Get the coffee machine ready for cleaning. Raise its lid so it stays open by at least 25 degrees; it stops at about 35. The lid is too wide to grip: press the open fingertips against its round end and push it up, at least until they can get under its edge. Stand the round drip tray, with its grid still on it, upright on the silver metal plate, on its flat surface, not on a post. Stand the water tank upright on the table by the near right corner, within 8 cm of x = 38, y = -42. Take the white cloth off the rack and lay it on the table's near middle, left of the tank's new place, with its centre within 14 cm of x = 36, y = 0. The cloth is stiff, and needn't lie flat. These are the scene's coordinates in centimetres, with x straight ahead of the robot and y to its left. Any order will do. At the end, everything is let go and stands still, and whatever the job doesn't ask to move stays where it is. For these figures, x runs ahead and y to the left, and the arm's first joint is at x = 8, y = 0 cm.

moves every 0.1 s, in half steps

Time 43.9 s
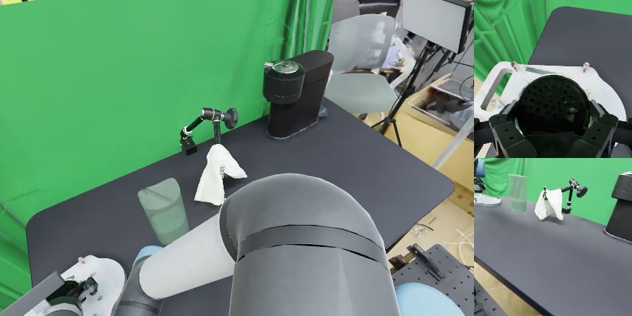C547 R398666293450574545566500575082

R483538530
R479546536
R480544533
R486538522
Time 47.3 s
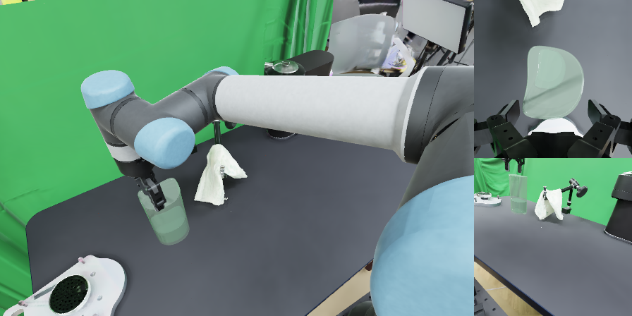C547 R446633341500600499562499422085

R525500522500514500500
R511498510502506499500
R503496501
hold
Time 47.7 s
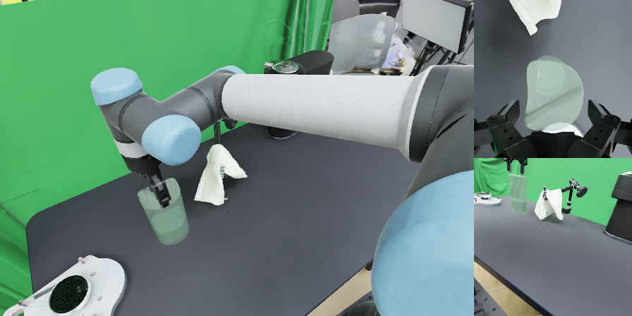C547 R448633343501600500559499419085

hold
R500496500
hold
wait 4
R504506500500510500500
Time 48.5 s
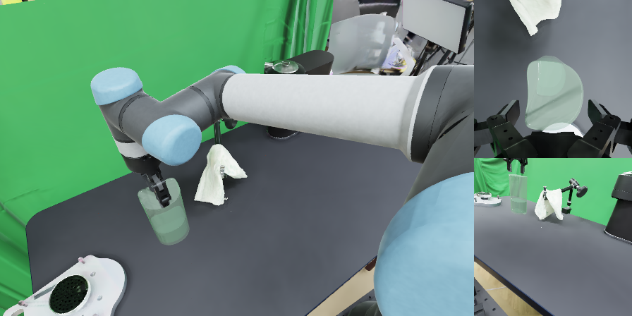C547 R449633343500600500558500419085

R510512502500522500500
R510510502500520500500
R505512502500510500500
R503516501
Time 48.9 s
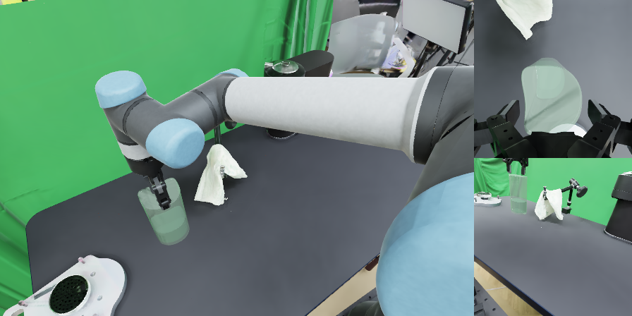C547 R450635343500600500551500414085

R501524502
R501526502
R501528502
R503528501
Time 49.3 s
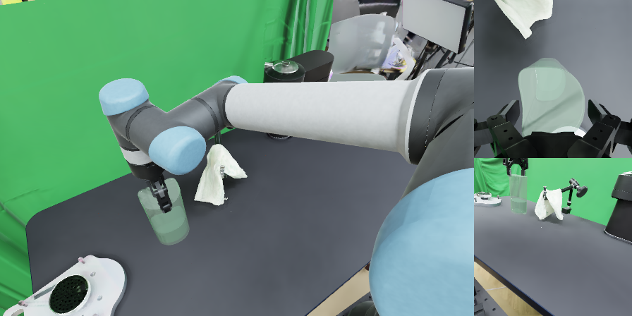C547 R450638343500600500551500414085

R503528501
R501528502
R501530502
R501526502
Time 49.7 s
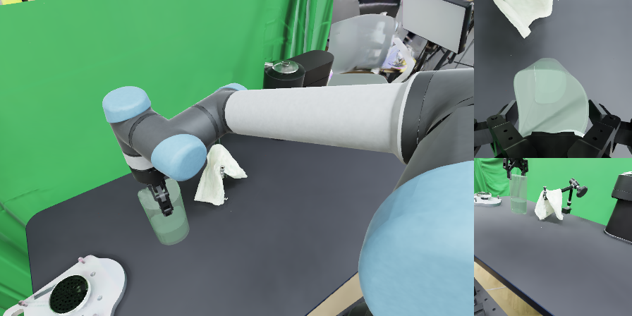C547 R450642343500600500551500414085

R503518501
R503510501
R503508501
R501506502
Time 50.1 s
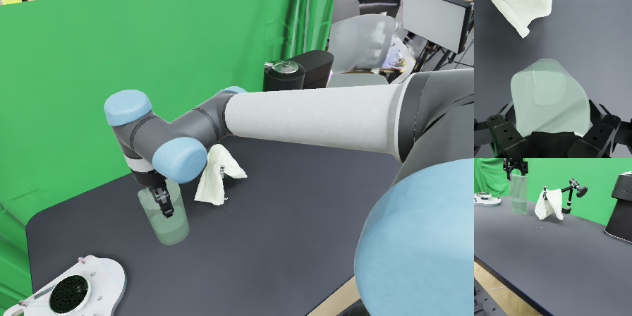C547 R450643343500600500551500414085

R501504502
hold
hold
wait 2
R500498500500500500477
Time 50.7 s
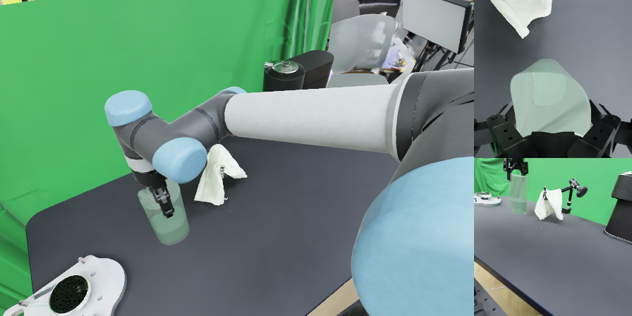C547 R450644343501600500551500414084

R500496500500500500477
R500494500500500500478
R500492500500500500488
R498472501501500502488
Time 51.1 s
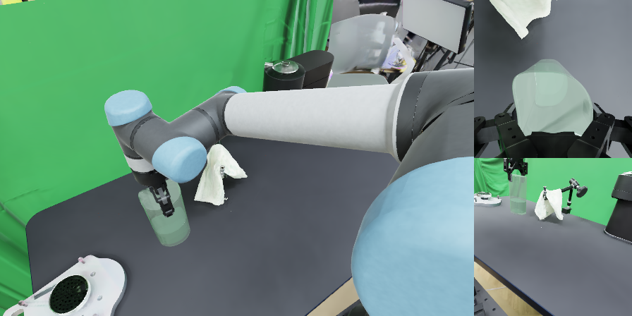C547 R450643343501600500551499414074

R498454501501500502488
R498438501
R498438501
R496454502
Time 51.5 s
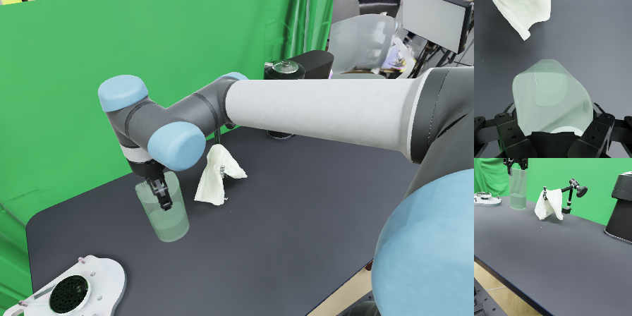C547 R450635343501600500551499414074

R496474502
R496488502
R498490501
R498490501
R498490501
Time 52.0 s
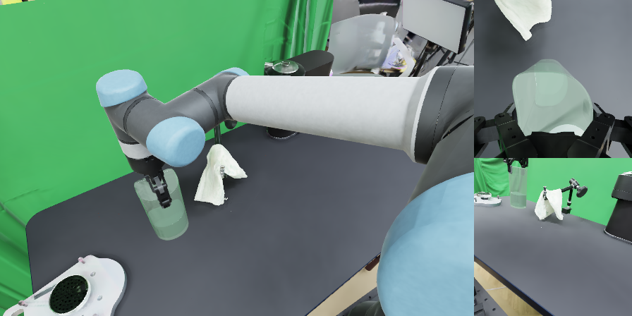C547 R450634343501600500551499414074

R498492501
R498496501
hold
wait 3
R512498488500498500490
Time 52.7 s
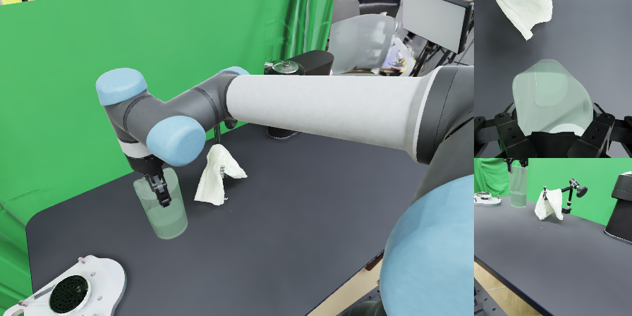C547 R450633343500600500551500414074

R524500476500496500490
R561500455500490500490
R587502444500488500490
R628502449500484500490
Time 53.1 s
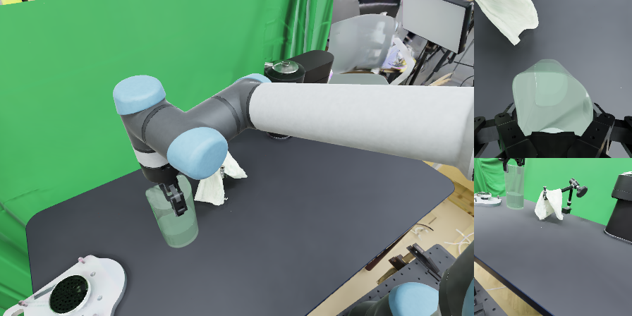C547 R461633336500600500556500417074

R647504467500484500490
R662504504500484500490
R658502530500486500490
R657502552499488498490
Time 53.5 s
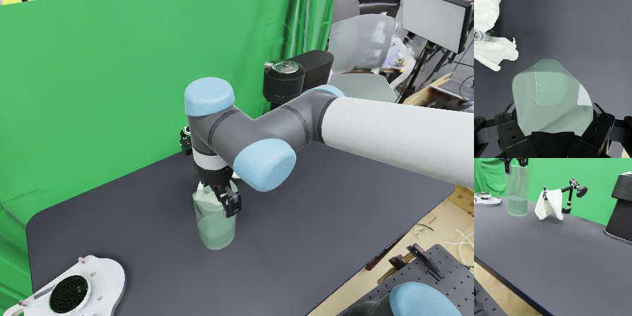C547 R486633336500600501562501422074

R656504555497488499490
R655506558497488499490
R655506558500488500490
R653506559499490498490
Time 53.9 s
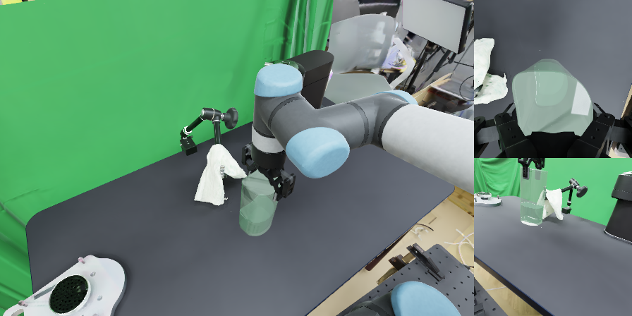C547 R517633348499600501569501427074

R655504558499490498490
R655504558497490499490
R657506557497488499490
R655506558497488499490
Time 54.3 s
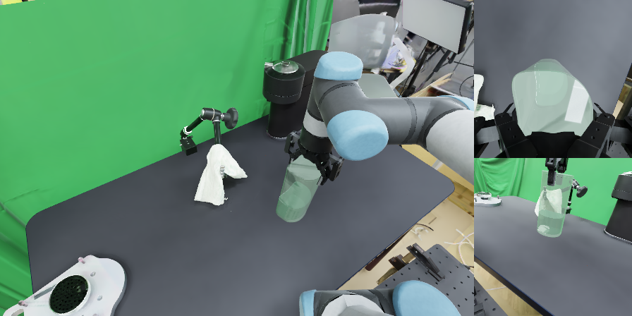C547 R541632358500600501573501431074

R654506556497488499490
R652506557500490500490
R653506559500490500490
R654504560500490500490
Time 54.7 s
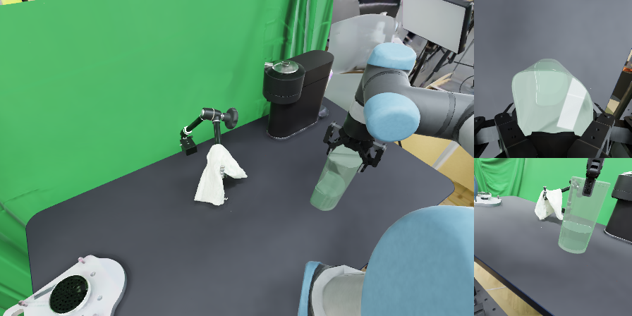C547 R568633368500600501577501436074

R655504562497488499490
R655504562497488499490
R654504560497488499490
R654504560498490501490
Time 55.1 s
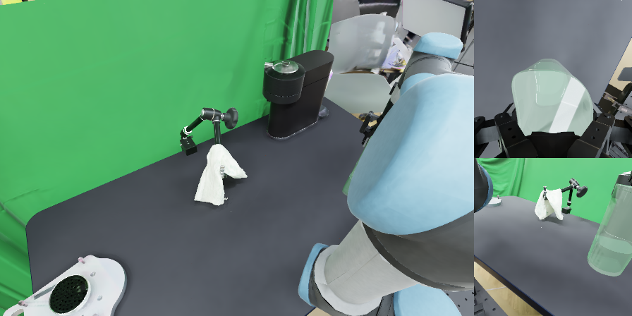C547 R599633381500600500582500443074

R654504560498490501490
R641508555500490500490
R624512547500492500490
R592532535
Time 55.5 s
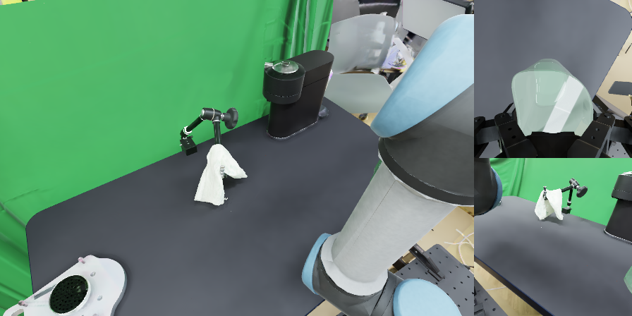C547 R623634390500600501585500448074

R571546527
R538550516
R525540511
R509532505
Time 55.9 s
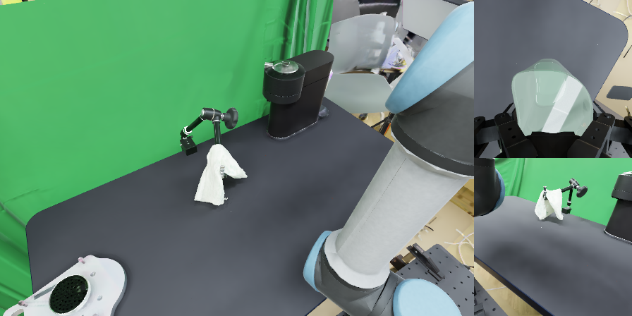C547 R631640394500600501585500448074

R504530500
R499522498
R498514496
R498508496498498501514
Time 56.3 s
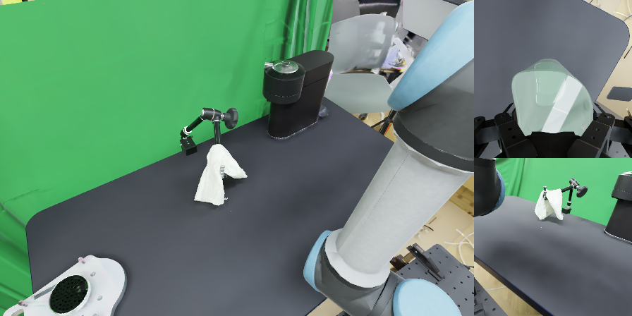C547 R631642394500600501585500448074

R497508497498498501511
R497508497498500501511
R497508497
R499506498
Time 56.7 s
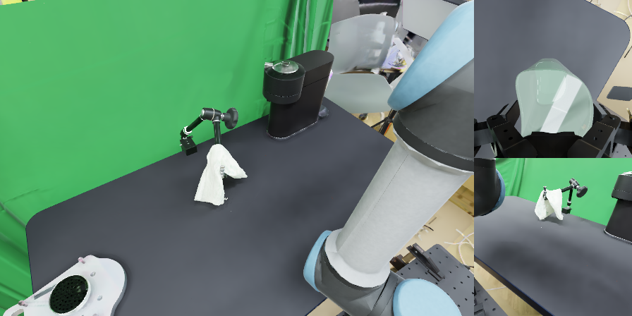C547 R631643394500600500585500448085

R499504498
R499504498
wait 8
R500484500
R500466500
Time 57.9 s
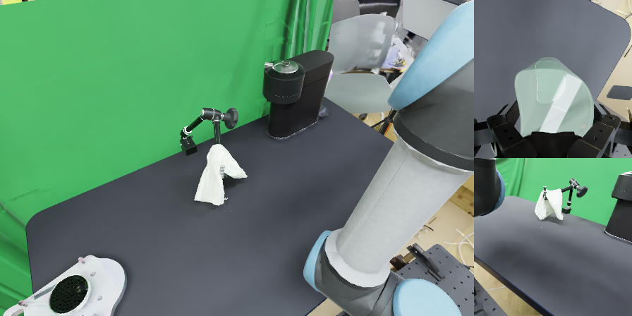C547 R631642393500600500585500448085

R488434499
R476414495
R426426483
R387450472
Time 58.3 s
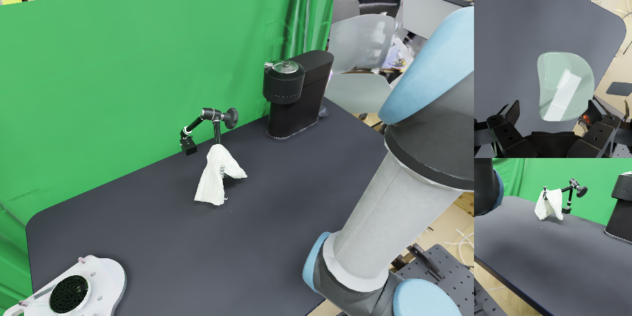C547 R626631392499600499585500448085

R353476461504496498500
R350480458505492498500
R345494451514486498500
R345500451519480498500
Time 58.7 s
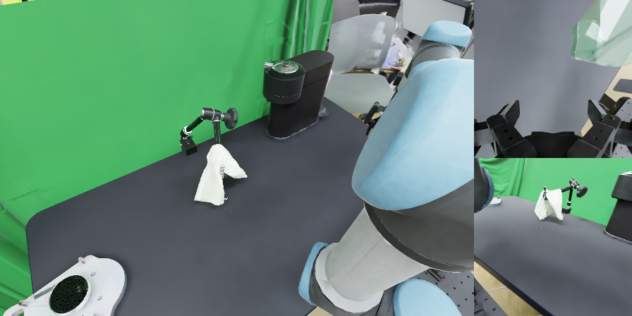C547 R596629383501600504588501453085

R346510449525474498500
R348512450526470495500
R347516448529470496500
R347516448529468496500
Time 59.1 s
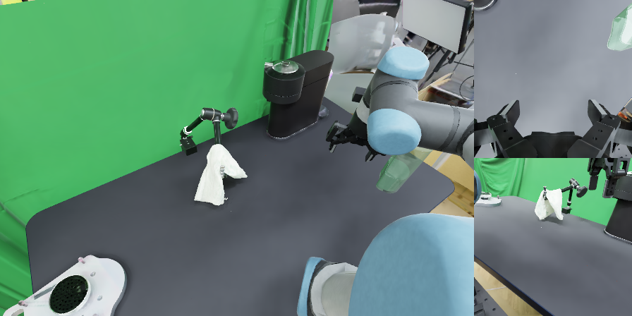C547 R572632375502599517595504468085

R347516448527468497500
R347516448527468497500
R347516446527468497500
R347516446530468498500
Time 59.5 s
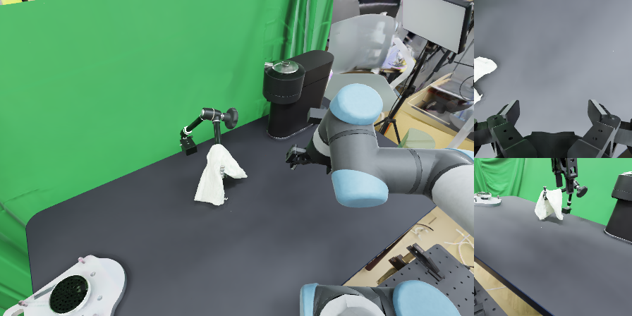C547 R545635365499594533599506488085

R347516446529468496500
R347518448527470497500
R347522448527470497500
R348524450527470497500
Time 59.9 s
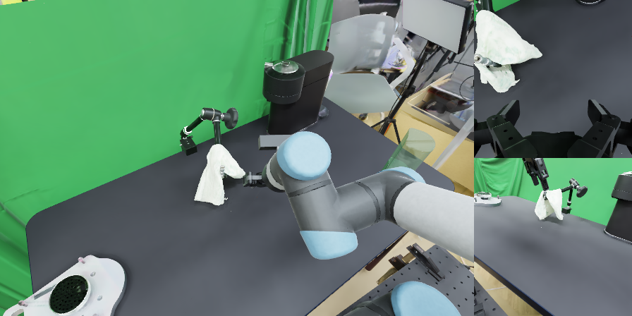C547 R517639356493587548600504508085

R358536467528472499500
R368546484529476500500
R391556511528482503500
R405560523526486504500
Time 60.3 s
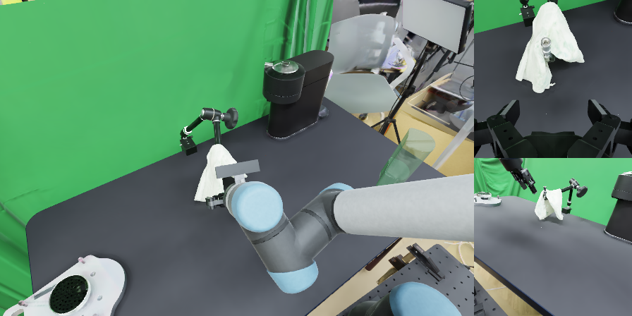C547 R494647352485578561597500524085

R433550528520492504500
R452538524515494504500
R478516514508498503500
R489506509
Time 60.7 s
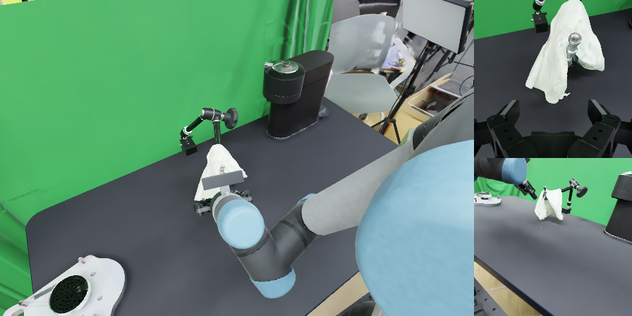C547 R484655356480571567596500528085

R497496503
R497496503
R497496503
R497496503
R499496503
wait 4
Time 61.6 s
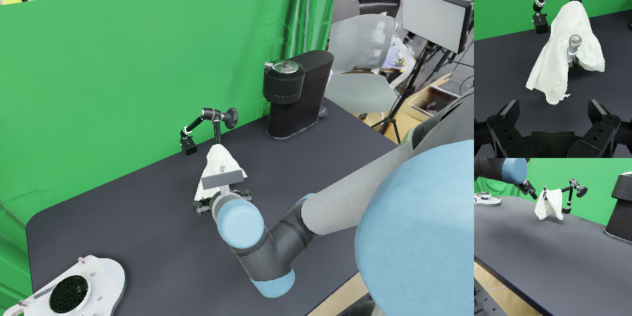C547 R484655356480571568596500528085

R497508508500500500480
R495518518500500500480
R492534530500500500482
R492540536
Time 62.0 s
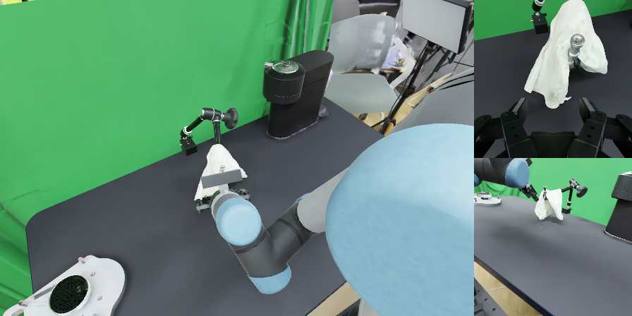C547 R483658360480570568596500528065

R491546539
R489546540
R491542535
R492536530
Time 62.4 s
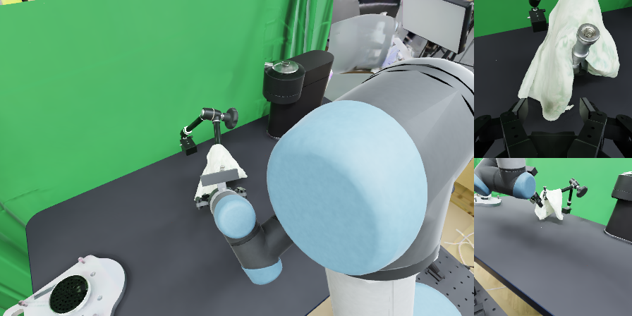C547 R482665366480570568596500528065

R496520515497500499460
R498510505497500499460
R501502497500500500460
R500502500500500500460
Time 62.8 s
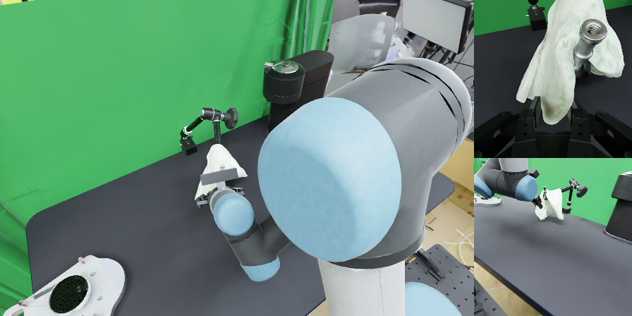C547 R481667368481571568596500528034

R499502498500500500466
R501504497497500499477
R499502498500500500477
R500502500500500500477
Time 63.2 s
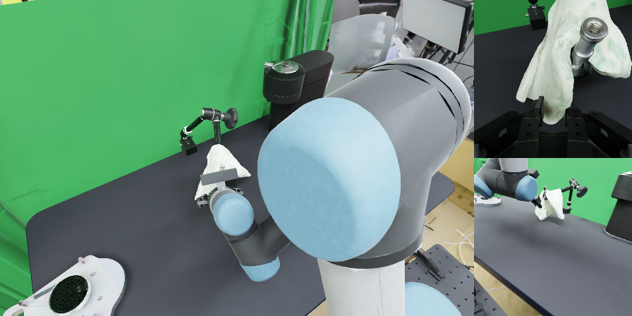C547 R481667368481571568596500528023

R499486498
R498472496
R498460495
R498460495
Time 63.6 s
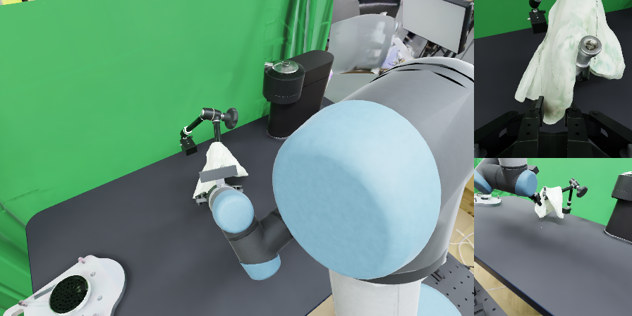C547 R481663367481571568596500528023

R497472497
R497486499
R499496503
R501496502
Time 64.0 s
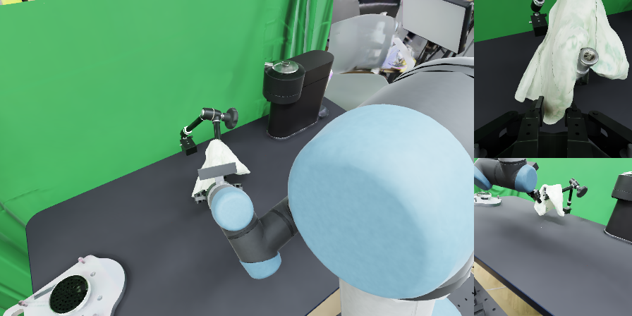C547 R480660367480571567596500528023

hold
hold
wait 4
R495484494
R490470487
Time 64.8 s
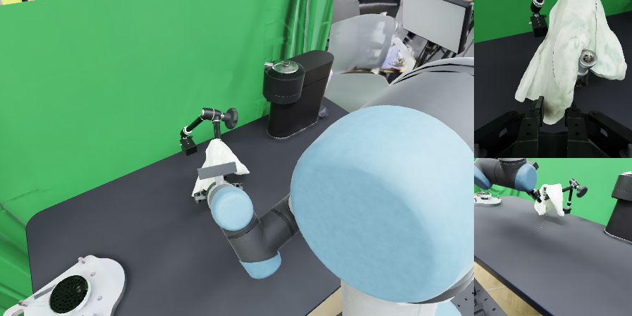C547 R480659366481571568596500528023

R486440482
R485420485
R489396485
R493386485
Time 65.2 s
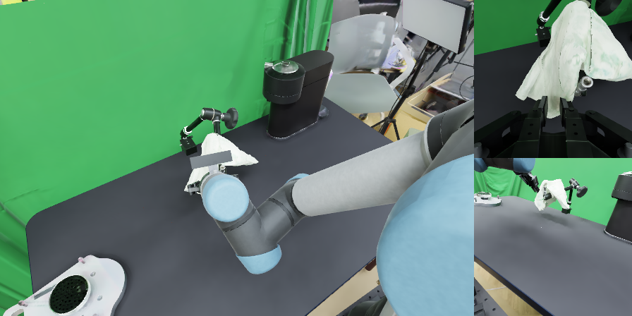C547 R478647364481571568596500528017

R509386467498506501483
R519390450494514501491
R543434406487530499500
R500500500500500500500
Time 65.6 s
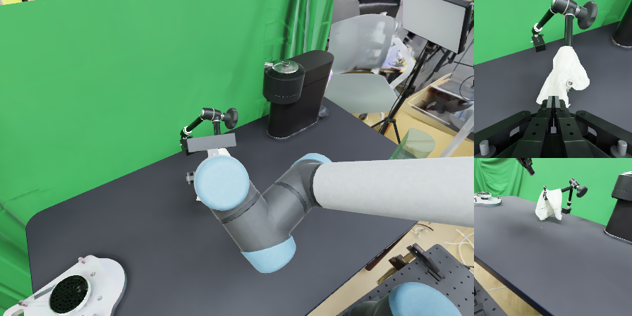C547 R482628354487574566598501518001

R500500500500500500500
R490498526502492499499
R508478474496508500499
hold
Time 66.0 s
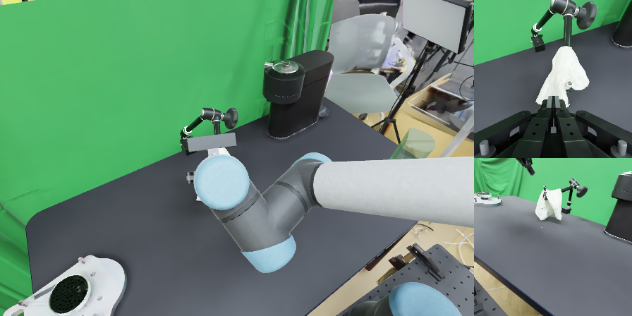C547 R482628356487573567598500519001

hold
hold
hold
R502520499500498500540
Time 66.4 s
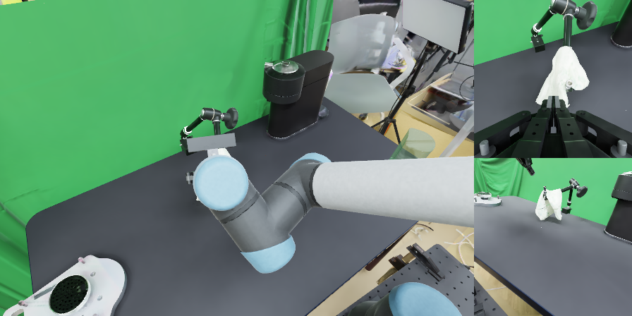C547 R482628356487573567598500519002

R503536501500496500540
R507570501503492501540
R509592500503492501540
R514610498503490501540
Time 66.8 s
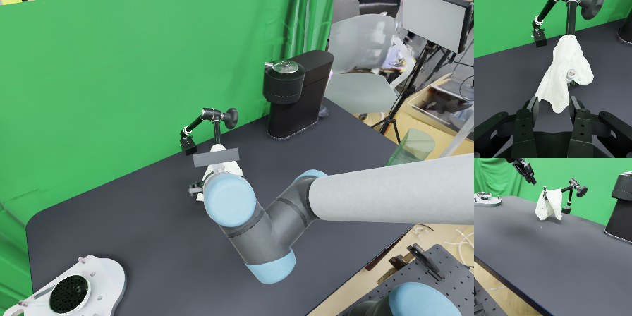C547 R483640356483572568597501523045

R513608501502492499540
R513588501502492499534
R509568500502494499522
R505536498500496500510
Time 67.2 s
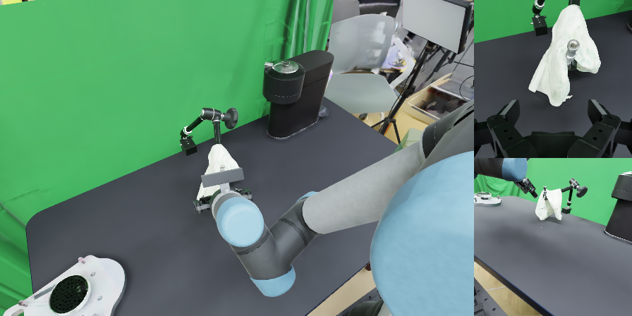C547 R484654356480571568596500528085

R503518497
R501504497
R502504499
R502504499
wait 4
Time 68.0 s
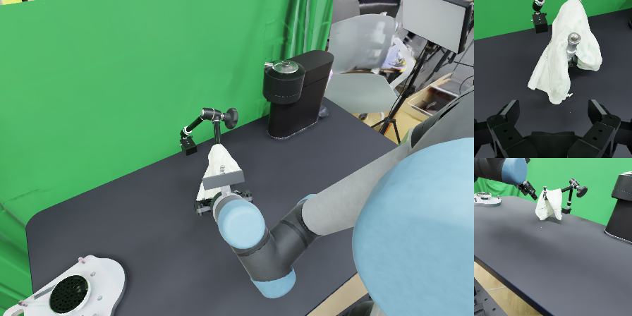C547 R484655356480571568596500528085

R500510509500500500480
R497518517500500500480
R494532531500500500481
R493538538
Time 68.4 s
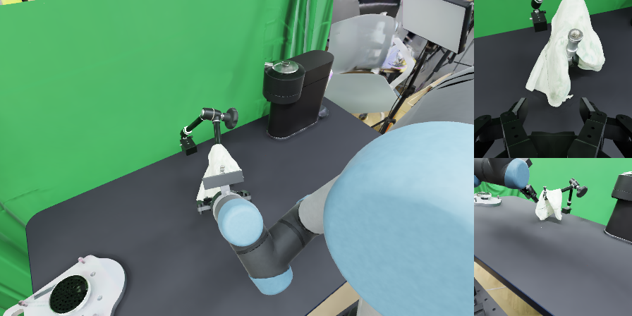C547 R484659359480571567596500528065

R492542545
R492542545
R491534539
R493530534
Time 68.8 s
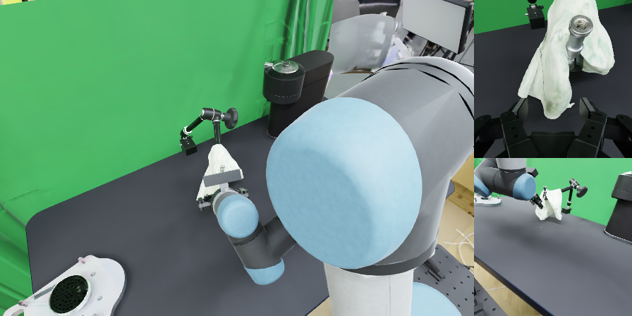C547 R483666366480571567596500528065

R496514520500500500460
R498506510500500500460
R499496503502500499460
R499496503502500499460
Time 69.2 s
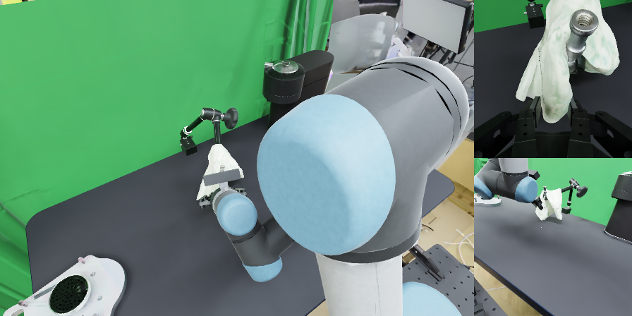C547 R483668368480571567596500528034

R499496503502500499466
R498498501500500500475
R498498501500500500475
R498498501500500500475
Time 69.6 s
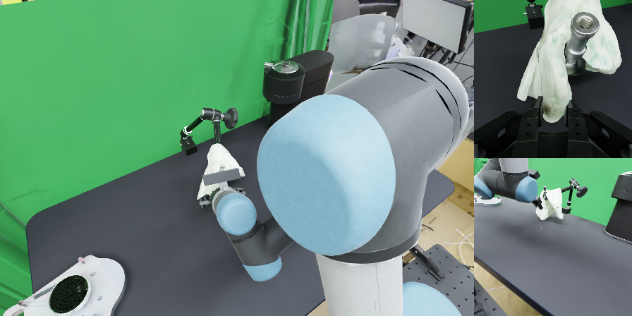C547 R483668368481571567596500528025

R497484497
R493470494
R490458493
R490458493
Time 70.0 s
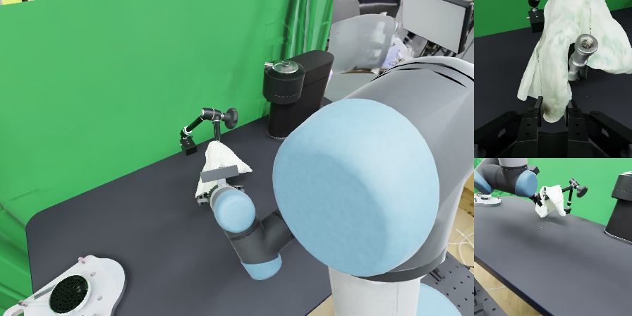C547 R481663367481571567596500528025

R494472496
R497486499
hold
hold
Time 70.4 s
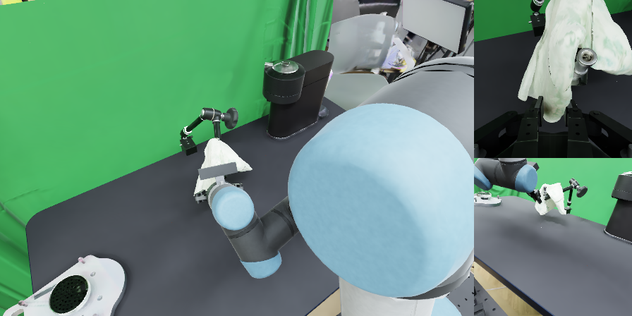C547 R481660367481571567596500528024

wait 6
R495486494
R490472487
R485440481
R485422481
